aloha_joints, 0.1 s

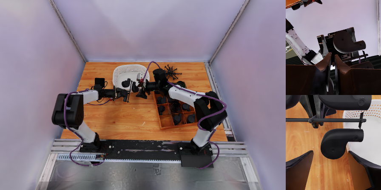R joints 35 103 67 7 -44 -29, 334 55 155, 12 93 -36, 99 -8 12, 67. L joints -2 97 46 -2 69 -108, 317 122 159, 17 -94 -29, 94 7 32, 3. Camera -110 -2 853, 51 3 -86, 2 -100 -2
[-0.039, 1.700, 0.803, -0.034, 1.208, -1.888, 0.04, 0.609, 1.805, 1.171, 0.117, -0.765, -0.514, 0.75]

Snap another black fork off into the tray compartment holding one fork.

[-0.039, 1.700, 0.803, -0.034, 1.208, -1.888, 0.00, 0.620, 1.812, 1.204, 0.129, -0.750, -0.495, 0.76]
